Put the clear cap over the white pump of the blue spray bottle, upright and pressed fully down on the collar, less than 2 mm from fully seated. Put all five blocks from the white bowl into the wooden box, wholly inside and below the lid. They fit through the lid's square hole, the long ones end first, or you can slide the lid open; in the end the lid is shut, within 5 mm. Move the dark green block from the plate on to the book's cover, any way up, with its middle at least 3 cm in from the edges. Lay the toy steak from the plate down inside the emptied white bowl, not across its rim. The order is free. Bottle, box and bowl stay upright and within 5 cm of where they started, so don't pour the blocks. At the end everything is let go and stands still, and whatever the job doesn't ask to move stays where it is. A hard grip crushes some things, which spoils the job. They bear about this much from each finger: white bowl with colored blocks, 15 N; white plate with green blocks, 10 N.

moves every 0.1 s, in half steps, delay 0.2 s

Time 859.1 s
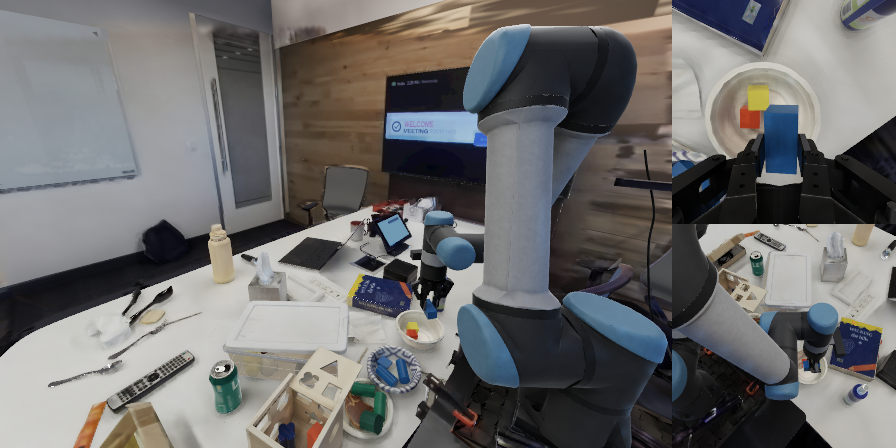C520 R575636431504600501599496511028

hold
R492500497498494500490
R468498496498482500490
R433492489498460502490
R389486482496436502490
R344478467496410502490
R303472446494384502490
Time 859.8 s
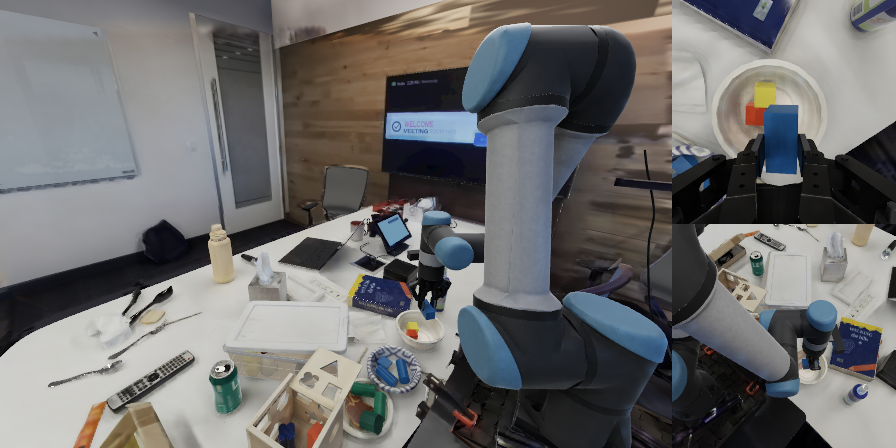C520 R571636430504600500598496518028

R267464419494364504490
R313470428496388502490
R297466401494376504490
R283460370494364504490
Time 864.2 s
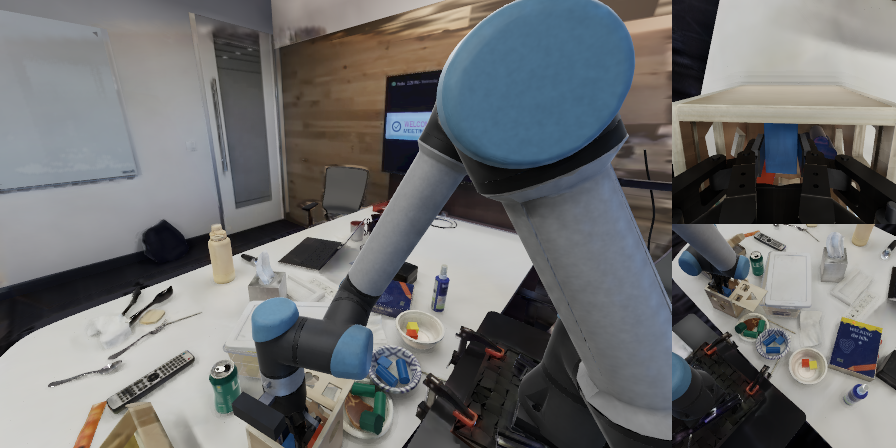C520 R481647338506600497412507547028

hold
R500498500500500500514
R500498500500500500509
R500498500500500500509
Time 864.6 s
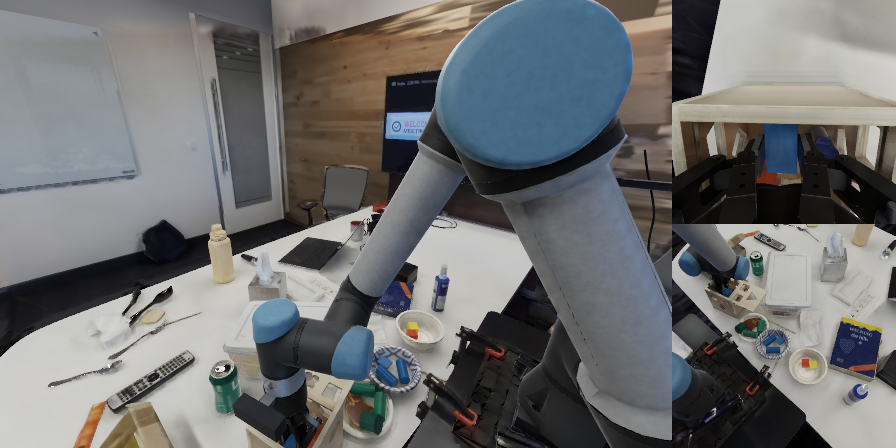C520 R481647338506600497412507547028

R500498500500500500509
R500498500500500500505
hold
hold
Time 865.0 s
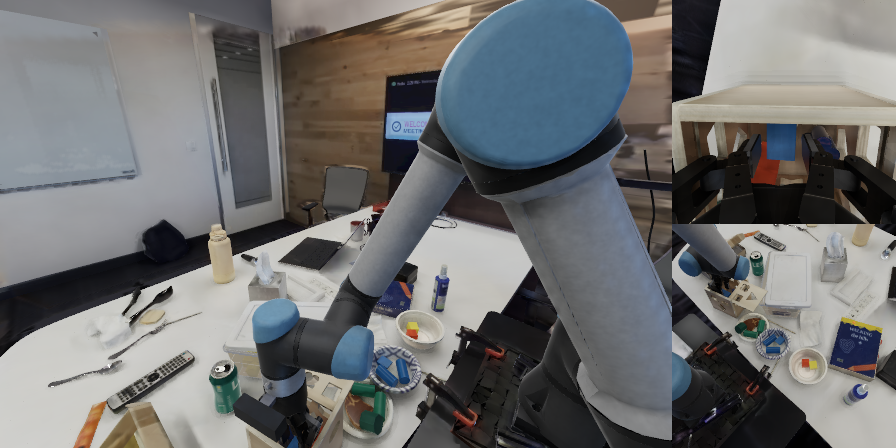C520 R481647338507600497412507547037

hold
R496478502
R494426502
R494360502
R500300500
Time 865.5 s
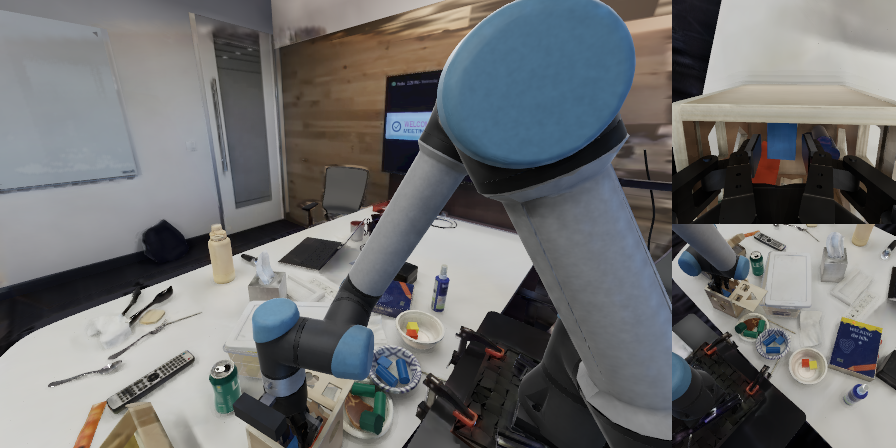C520 R481647338507600497412507547037

R510274497
R516298495
R514354495
R510408497
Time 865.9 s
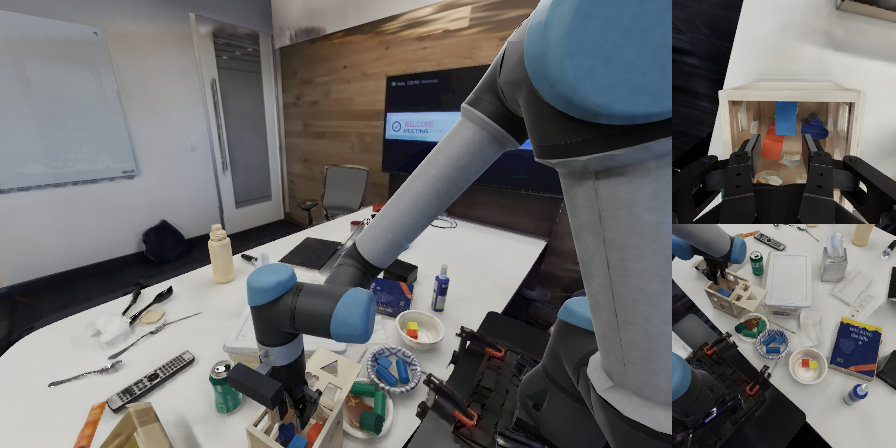C520 R481627338507600497412508547037

R504450498
R500474500
R498488502
R496494502
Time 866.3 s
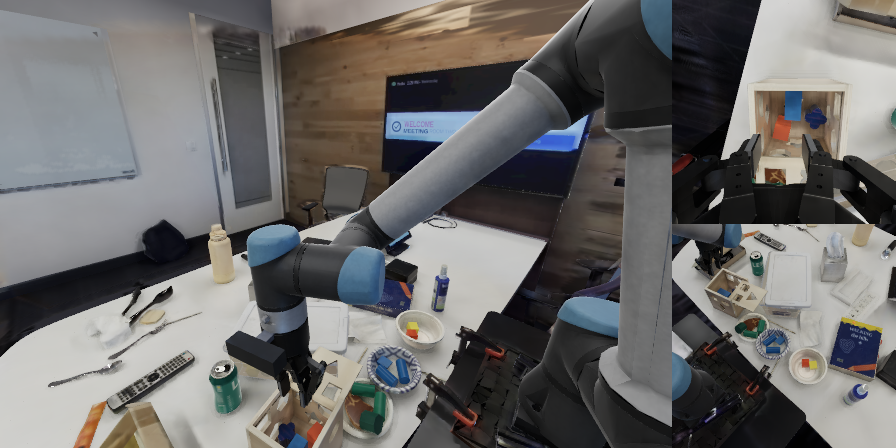C520 R483613337507600497412508547037

R496496502
hold
hold
hold
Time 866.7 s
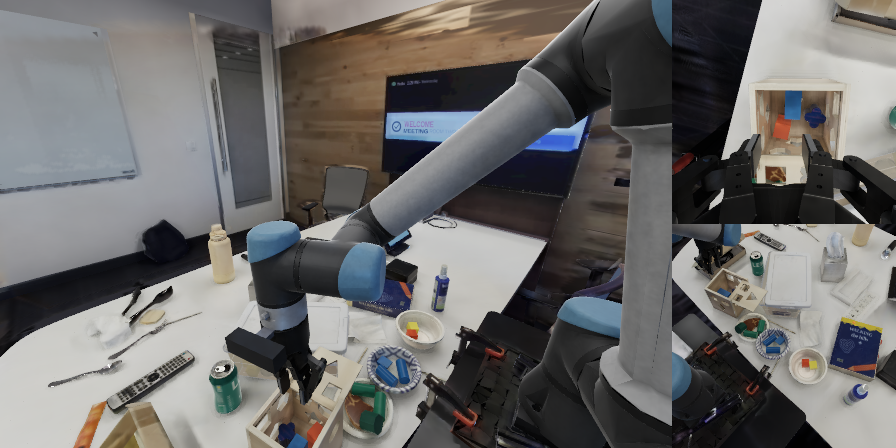C520 R483612337507600497412507547037

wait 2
R501504508500504500500
R504512530500514500500
R507522565500532502500
R514534607500554500500
R527548652502578500500
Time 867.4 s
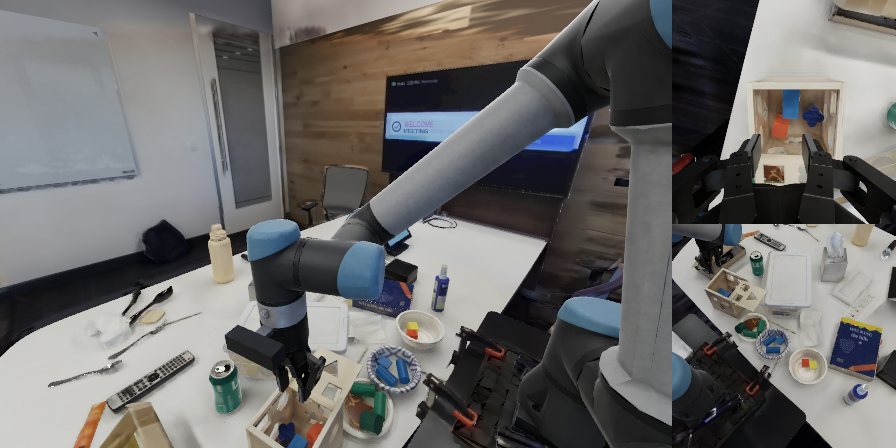C520 R483612338506600497412507548037

R544560692502600500500
R566572725502618500500
R590580749502636500500
R580564696500608500500
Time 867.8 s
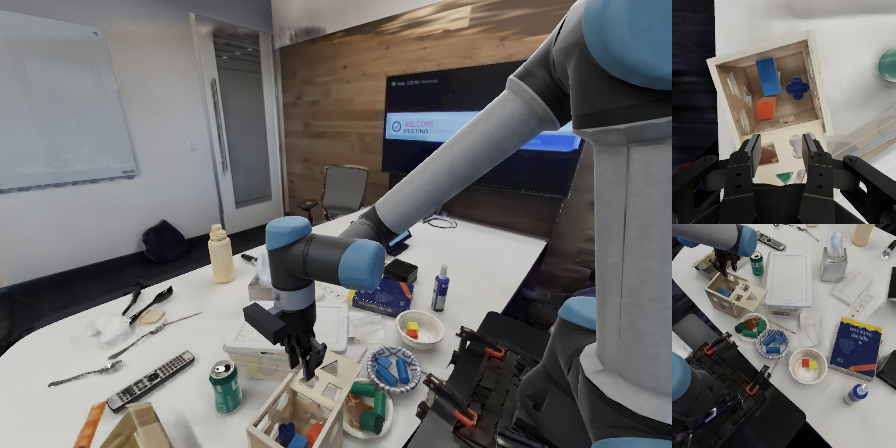C520 R485616355504600496431506572037

R604568704500618500500
R629570708500626500500
R608558664500602500500
R638564676500618500500
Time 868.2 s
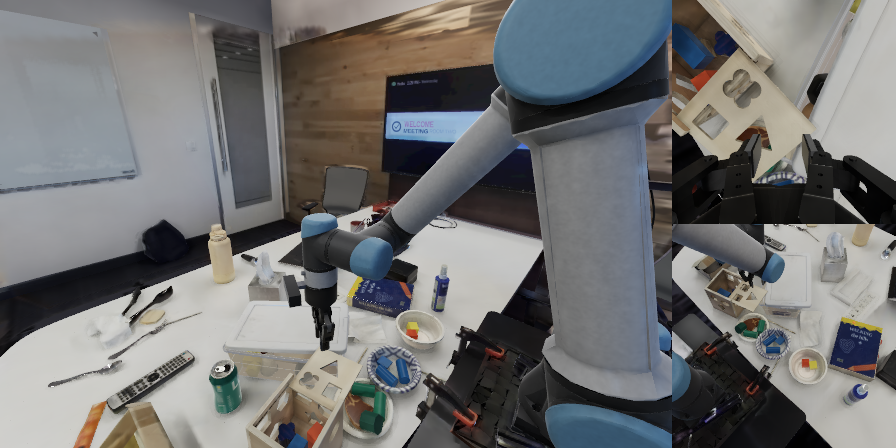C520 R493623379502600496468505595037

R664568678498628500500
R636556640498604500500
R662560644498616500500
R683560638498624500500
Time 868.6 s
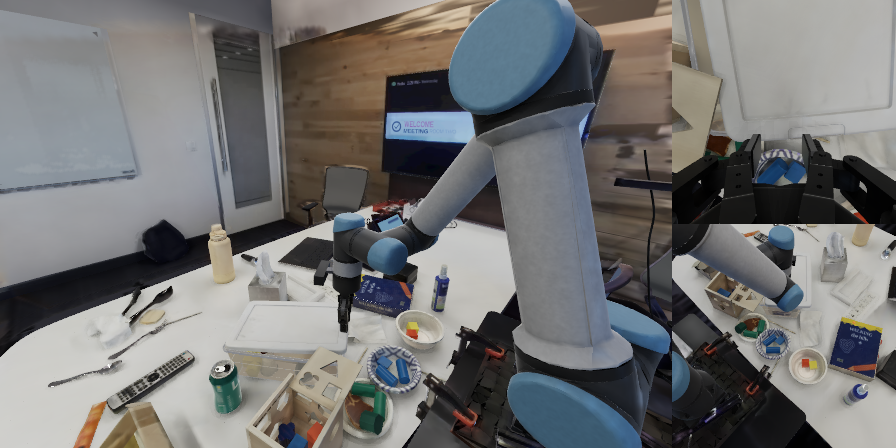C520 R507630402499600496516504599037

R707564635498636500500
R669550602498608500500
R676550589498610500500
R673546573498606500500
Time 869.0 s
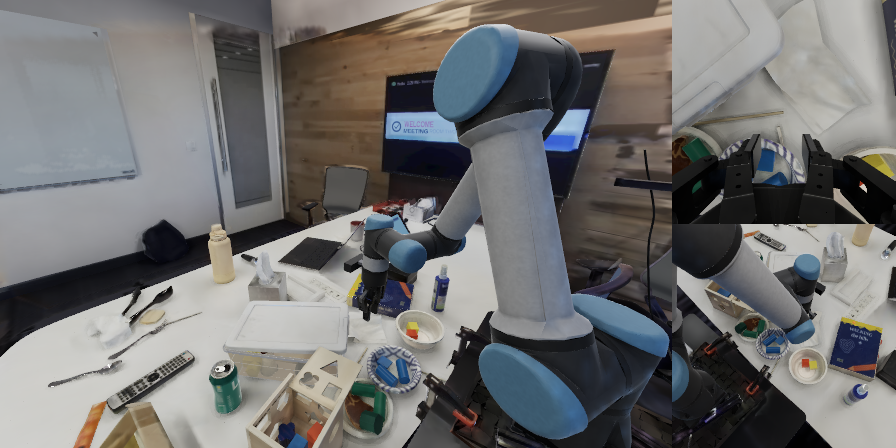C520 R530638423497600497567504574037

R674546563498604502500
R665542552498598502500
R642536536498584502500
R607528522498562502500
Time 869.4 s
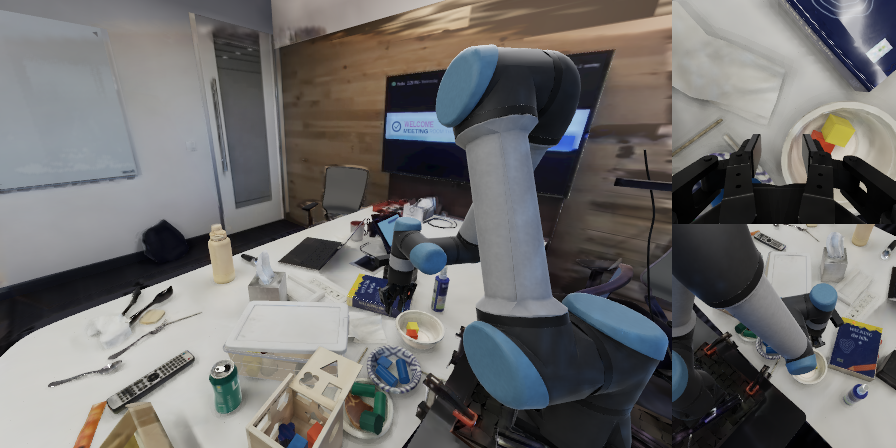C520 R551643433495600499592505538037

R569518511498542500500
R540512503498524500500
R520508497498512500500
R510506495498506500500
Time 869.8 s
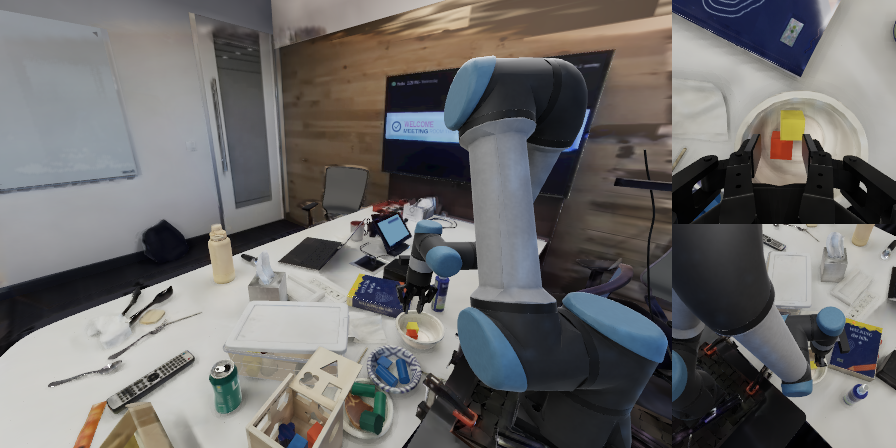C520 R565646438495600500599505511037

R504506494
R503506492
R502506494
R500504494
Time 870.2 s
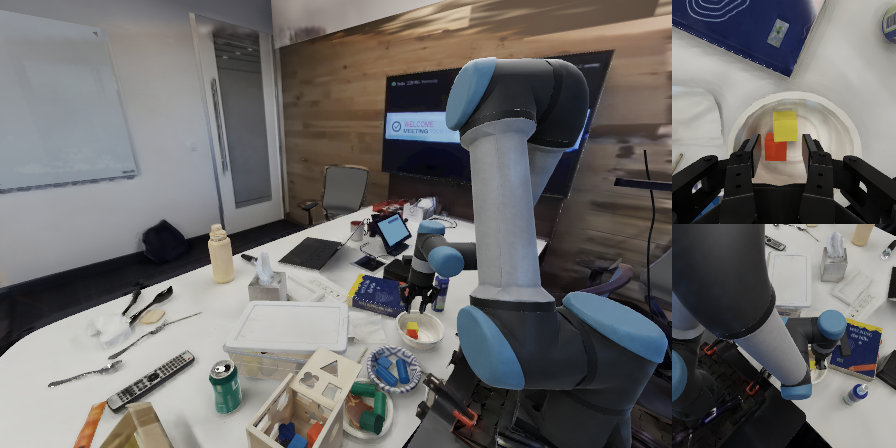C520 R566646438495600500600505507037

R500502496
hold
hold
hold
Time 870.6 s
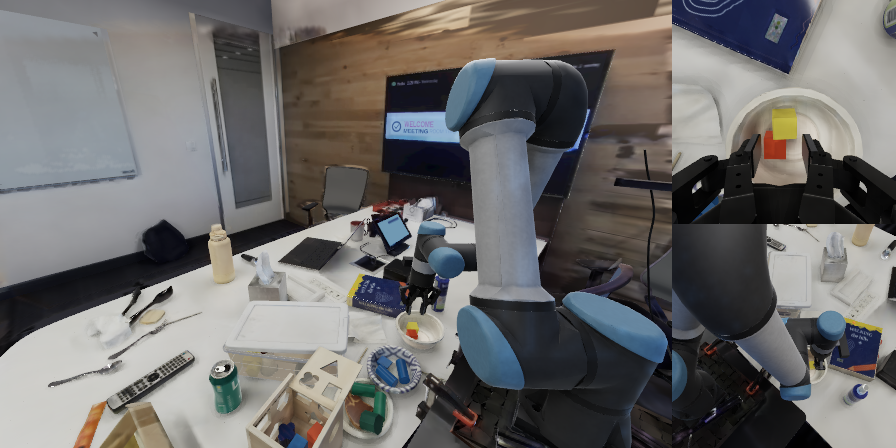C520 R566647437495600499600505506037

hold
R502510502502498502500
R502522502502496504500
R504534502502496506500
R504542500499494508500
R504540500499496508500
R502542500500496506500
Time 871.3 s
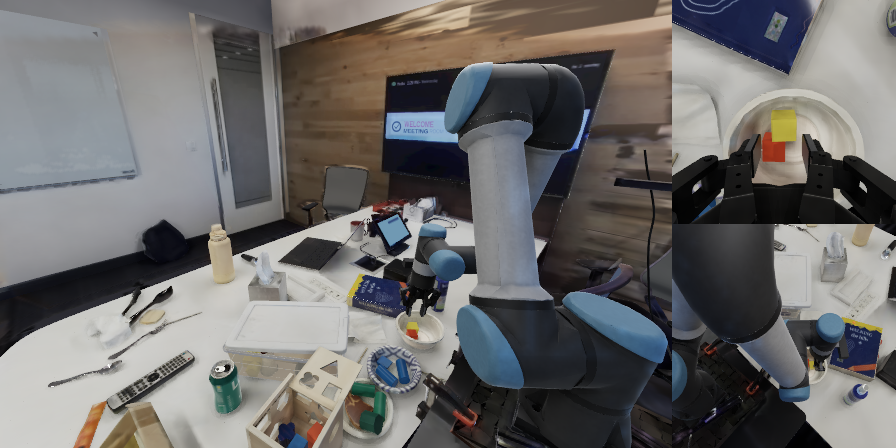C520 R567649437493600500600507507037

R500544500
R498546500
R496548500
R496548502
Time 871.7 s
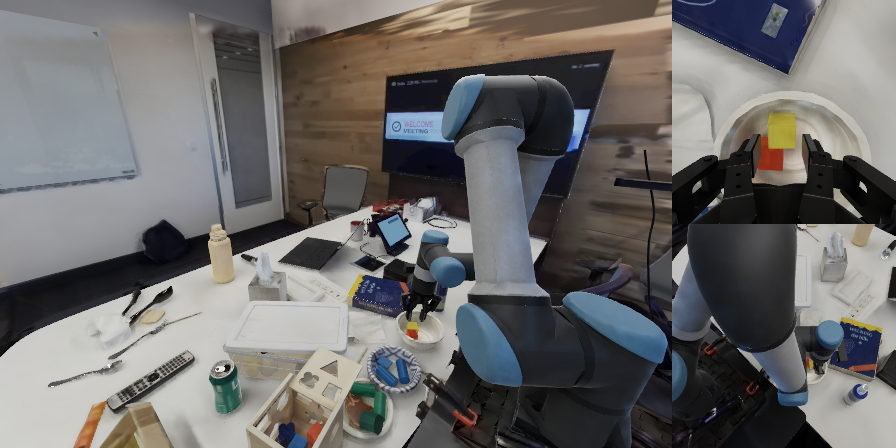C520 R567654437491600499599509509037

R496544502
R496536504
R494530504
R494520504
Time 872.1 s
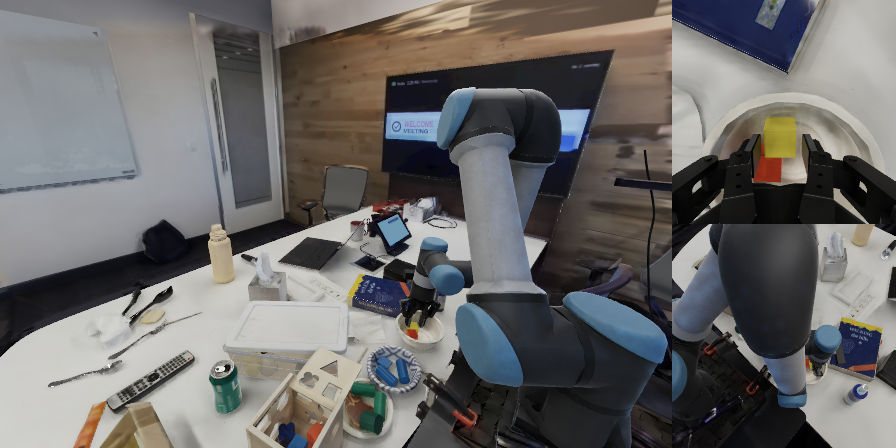C520 R567660437491600499599509509037

R496512504
R496506504
R496502504
R496500504500500502463
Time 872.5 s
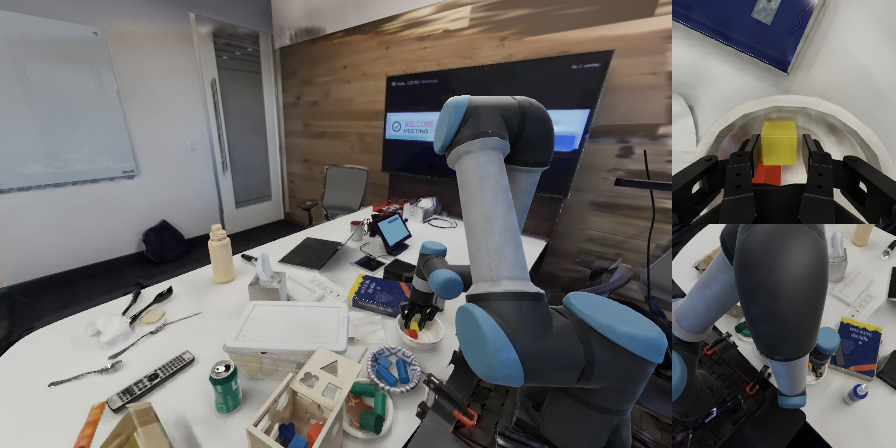C520 R567662437491600499599509509037

R496500504500500502463
R496500502500500502463
hold
R500488500500500500472
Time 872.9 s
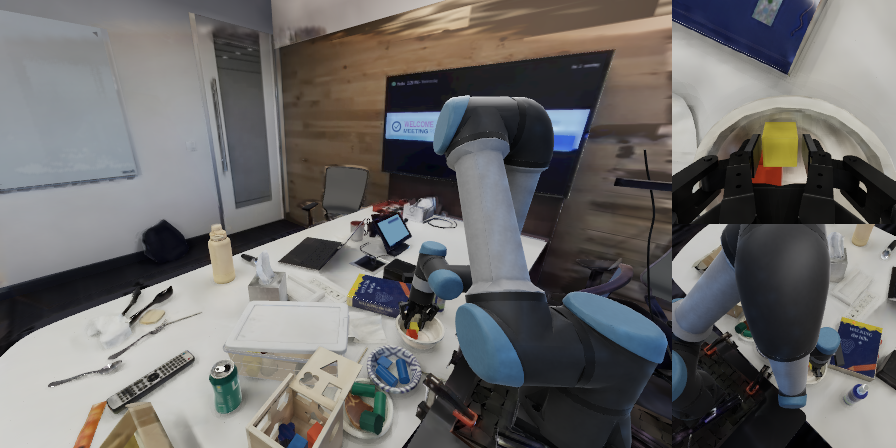C520 R566663437490600499599510509032

R500476500500500500472
R500464500500500500472
R500456500
R500452498
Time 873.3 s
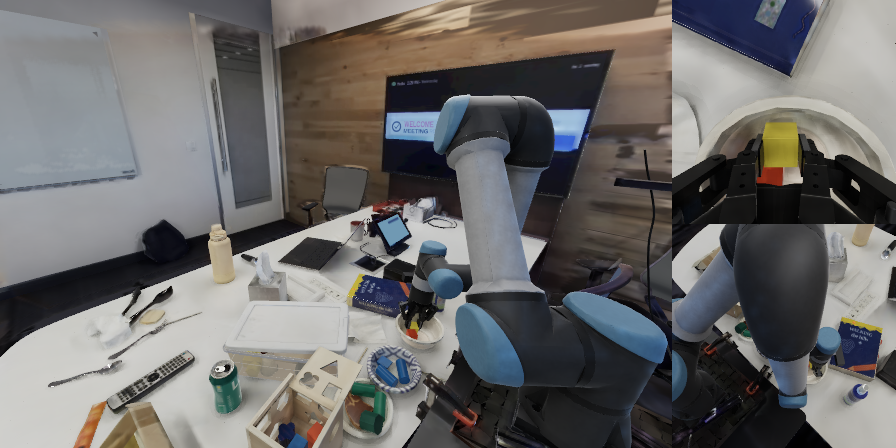C520 R566662437490599499599510509028

R502450498
R502448496
R502458496
R502456496
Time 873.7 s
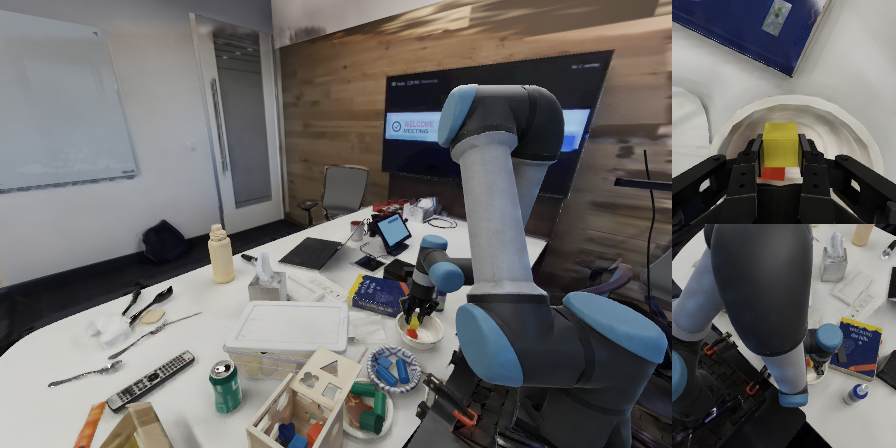C520 R566657437490599499599510509028

R502456498
R502452498
R502450498
R502454498
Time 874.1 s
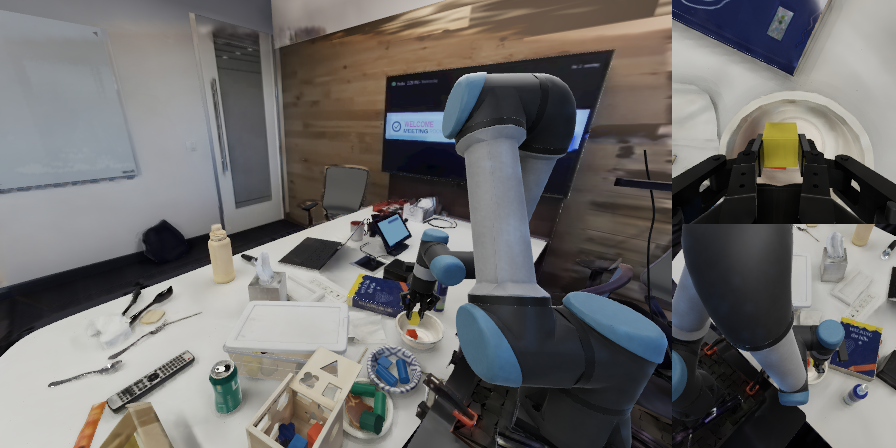C520 R566652437490599499599510509028

R502454496
R502452496
R502450496
R502450496
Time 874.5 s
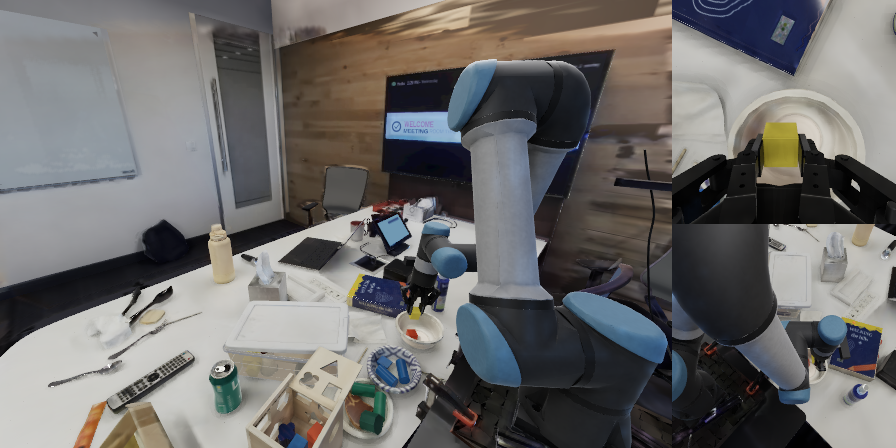C520 R566646437490599499599510509028

R502454496
R502466496
R502476498
R502486498
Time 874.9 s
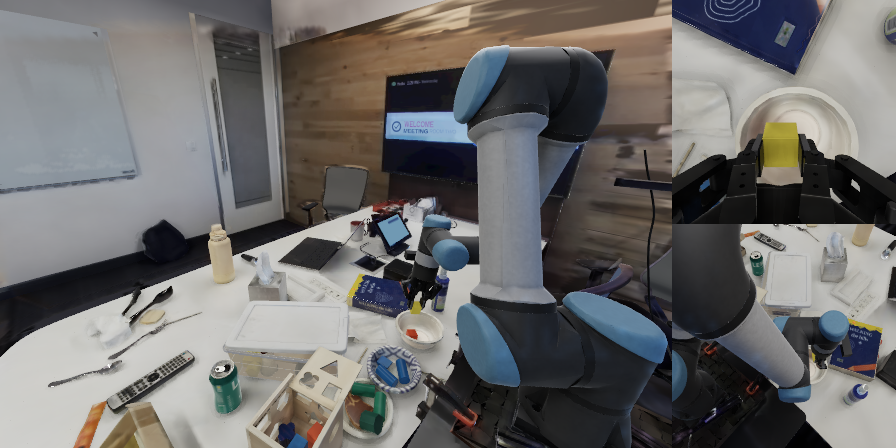C520 R566641437490599499599510509028

R502492498
R502494500
R502496500
R502496500
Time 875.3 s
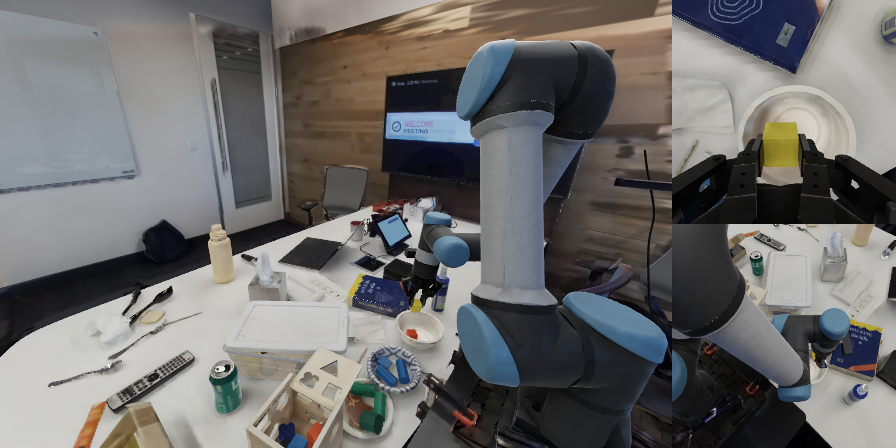C520 R566639437490599499599510509028

hold
hold
hold
hold
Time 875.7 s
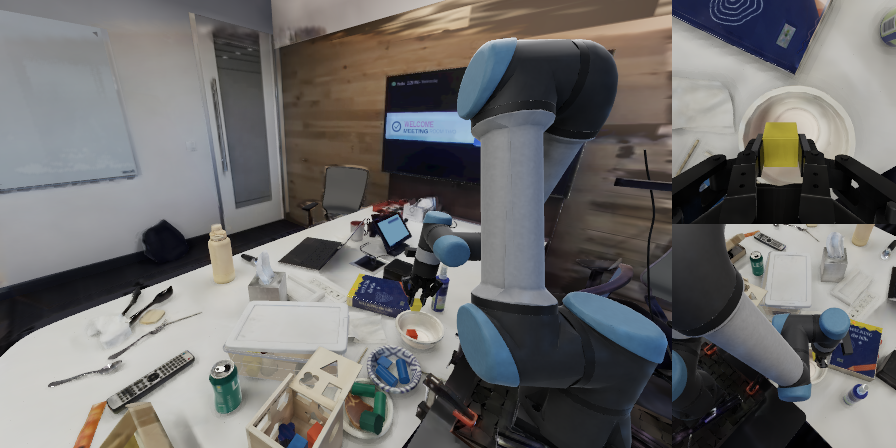C520 R566638437490599499599510509028

hold
R492500497500498498490
R471498492500492498490
R435492485500482498490
R394486472500472498490
R349476457500460496490
R310468436500450496490
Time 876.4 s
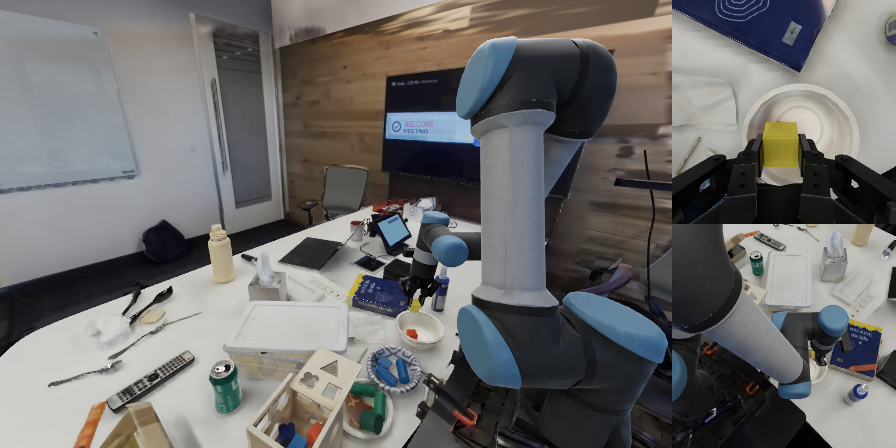C520 R563638436491600499599510512028

R276460410502442494490
R252454378502434494490
R303462396502448496490
R297458369502442496490
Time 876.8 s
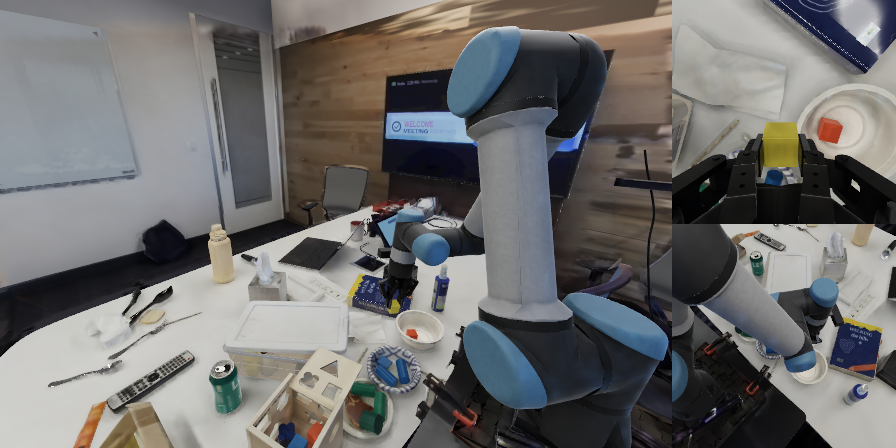C520 R543635429493600497595508531028

R293454339502438496490
R335462366502450496490
R326456331504444496490
R326452301504440496490
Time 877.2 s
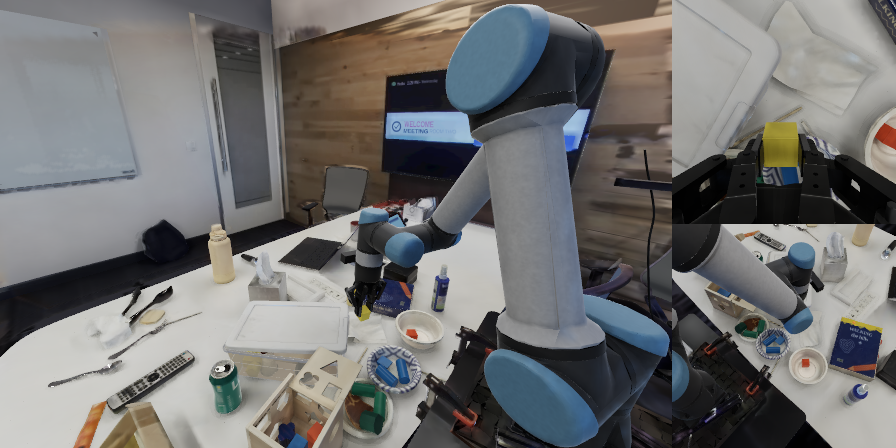C520 R518630414496600496585506553028

R361460336504452498490
R362454306504448498490
R369452286504446498490
R400460326504458498490
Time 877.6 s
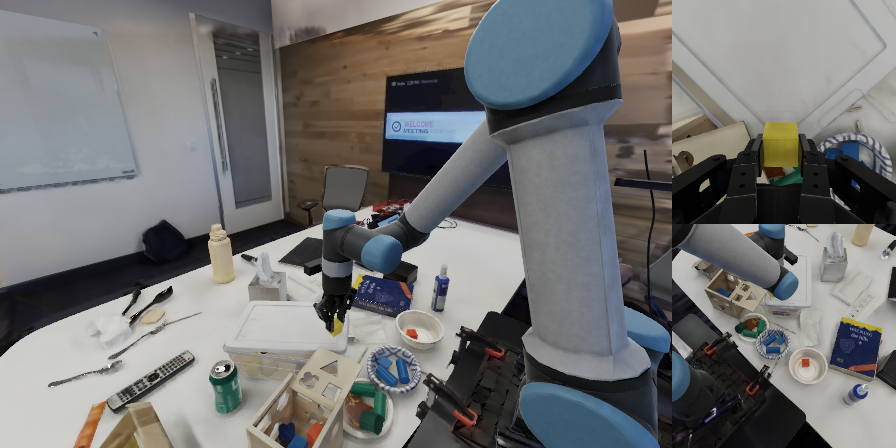C520 R498625393498600497571504571028

R405458311504454498490
R420458308504456498490
R430458306504456500490
R443462323504460500490
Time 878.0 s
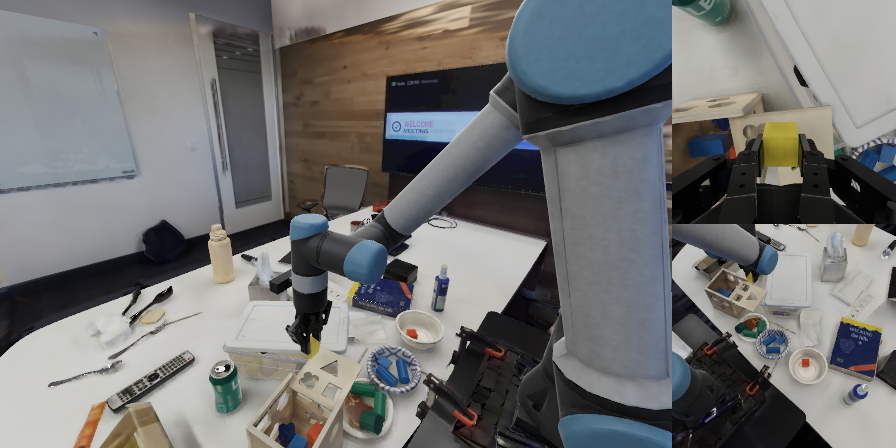C520 R485620371500600498555502583028

R458468361504470500490
R473478406502480500490
R484486445502488500490
R490490469500494500490
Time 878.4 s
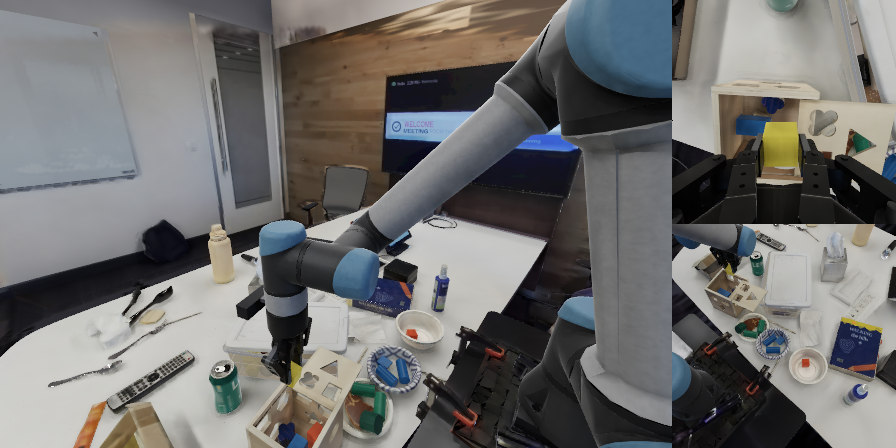C520 R478616350500600499541500591028

R493494485
R493496491
R494496496
R494496496
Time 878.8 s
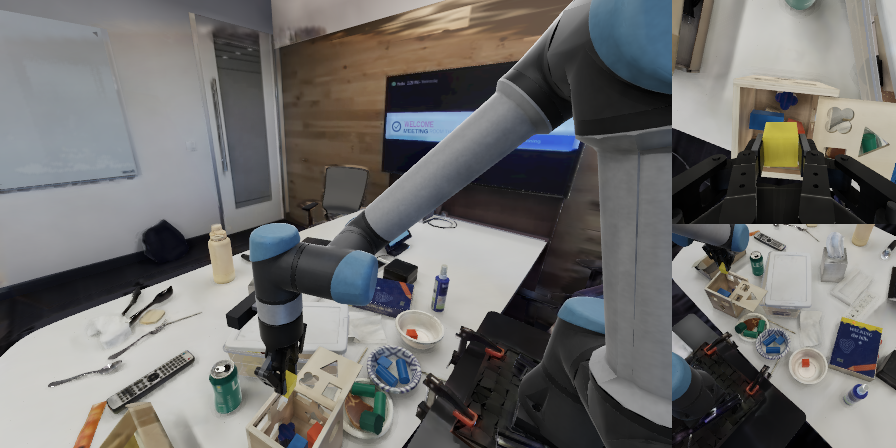C520 R477615345501600500538500593028

R496498498
hold
hold
hold
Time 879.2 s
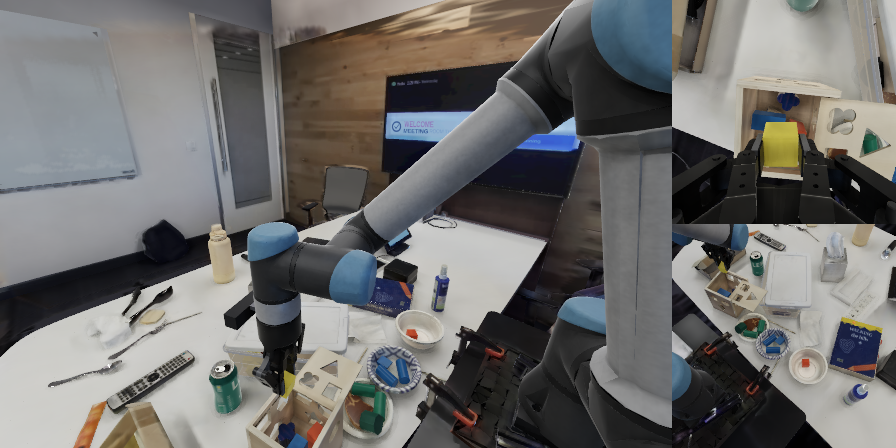C520 R477615345500600500538500593028

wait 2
R496536504
R488614505
R488690505
R494710504
R502672502
R506616500
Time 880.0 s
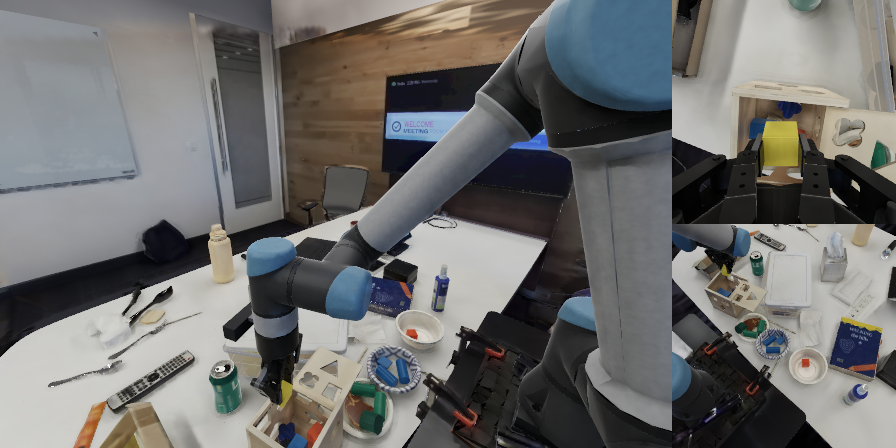C520 R475625345500600500538500593028

R508568499
R508536499
R506520498
R506512500
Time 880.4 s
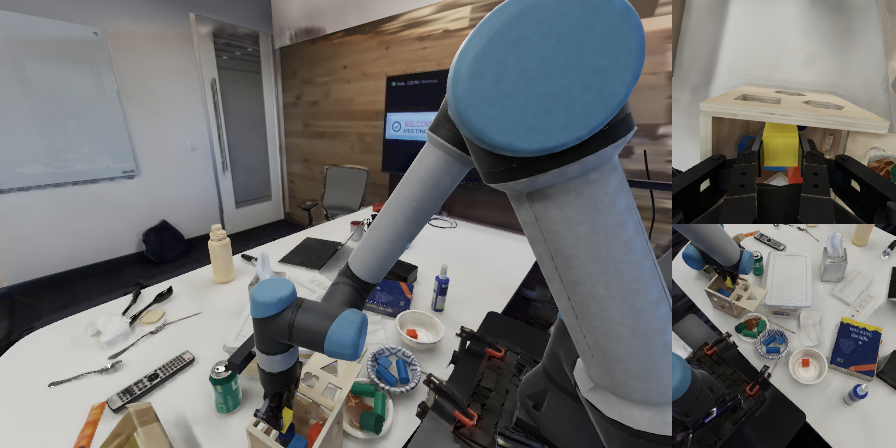C520 R474641345500600500538500593028

R506508500
R504504500
hold
hold
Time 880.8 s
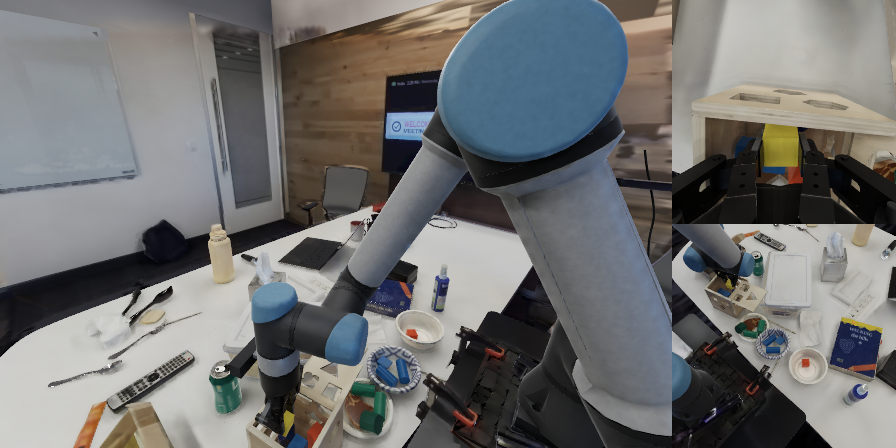C520 R475643345500600500538500593028

hold
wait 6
R498496500502500502514
R498498500502500502509
R498498500502500502509
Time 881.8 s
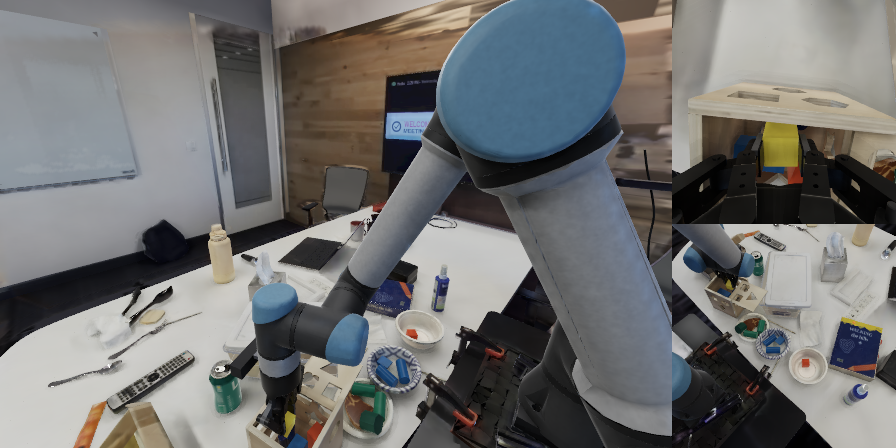C520 R475643345501600500538500593028

R500500500500500500509
R500500498500500500505
hold
hold
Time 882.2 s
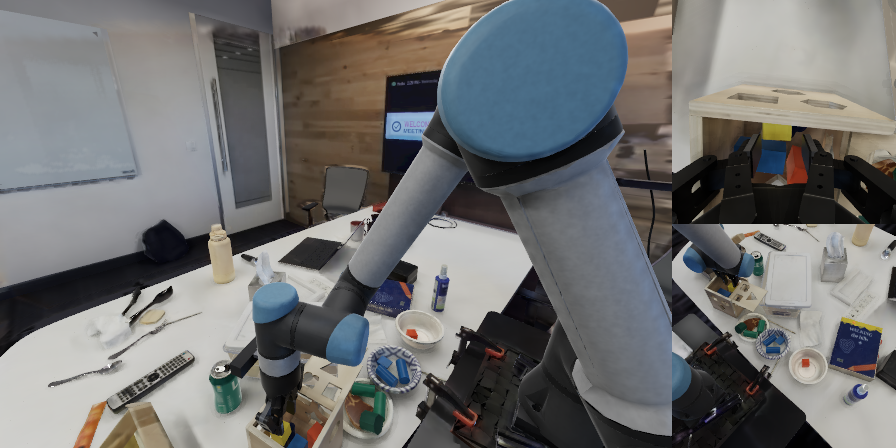C520 R475643345500600500538500593037

hold
R500482500
R496438500
R498380502
R500328500
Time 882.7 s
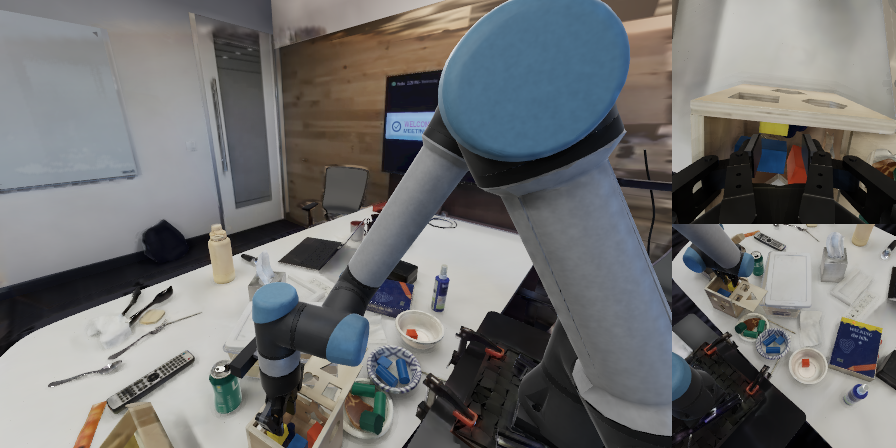C520 R475642345500600500538500593037

R508304499
R512324497
R510372497
R506420498
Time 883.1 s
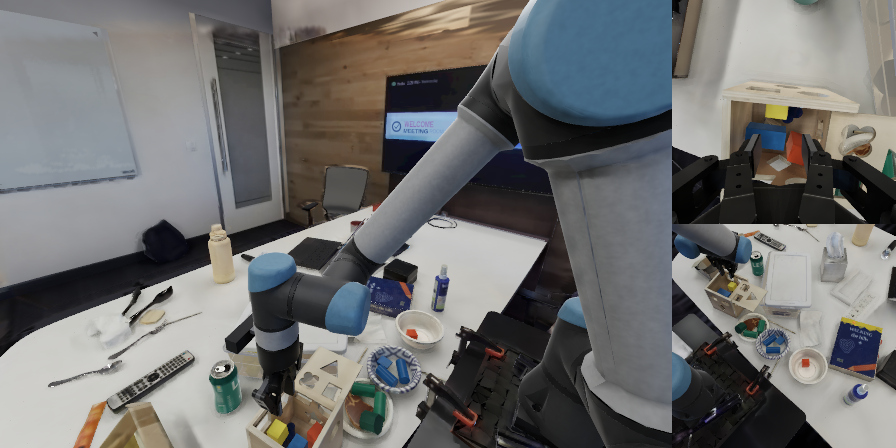C520 R475625345500600500538500593037

R502456498
R500478500
R498488500
R498494502
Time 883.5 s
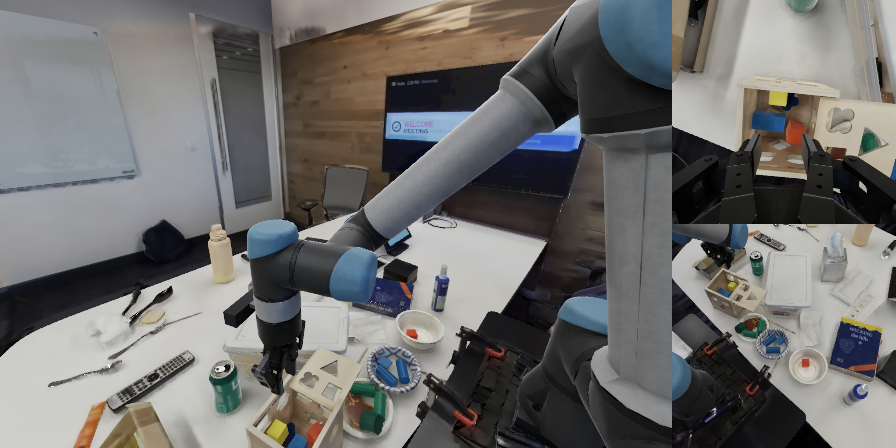C520 R477613345500600500538500593037

hold
hold
hold
R500504500
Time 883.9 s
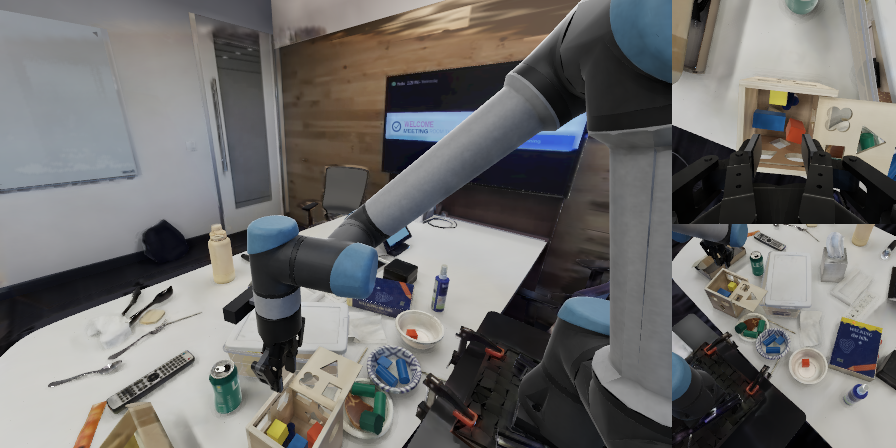C520 R477612345500600500538500593037

R500504500
R500504500
R500504500
R500504500
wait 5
